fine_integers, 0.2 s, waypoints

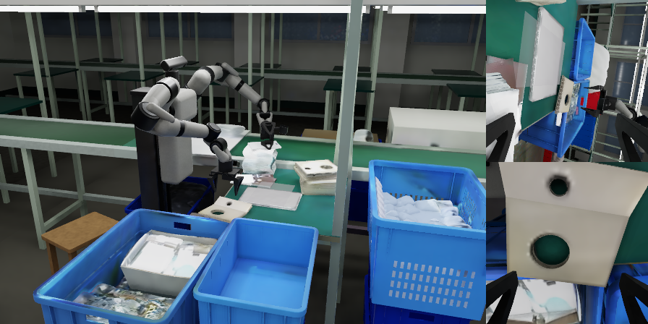R 303 -189 106, 0 -2 -100, 100 -2 0, 89. L 344 305 179, 41 -84 -35, 14 -32 94, 89. Camera 898 -1663 812, -31 89 -34, 94 33 0
30266,-18857,10617,22381,21829,-267,8896,34424,30506,17939,18938,4220,3174,8938

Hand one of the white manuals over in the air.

30073,-18660,10515,22380,21830,-267,8896,33439,31921,17615,19023,4441,3128,9000
